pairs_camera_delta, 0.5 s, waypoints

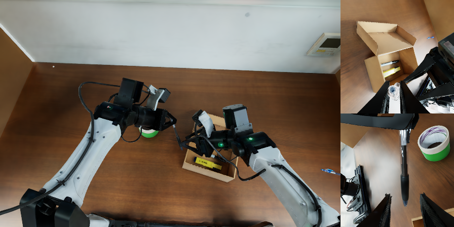R 58 95 674, -83 11 55, 46 -42 78, 35. L 9 25 665, 79 14 60, 59 10 -80, 12. Camera 848, 0 -45 -89

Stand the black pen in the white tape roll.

R: position x=+72 y=+2 z=-10 rotation rx=-1.8 ry=+5.2 rz=+9.9 grip=+1 | L: position x=-5 y=-10 z=+2 rotation rx=+1.8 ry=-2.0 rz=+1.0 grip=-4
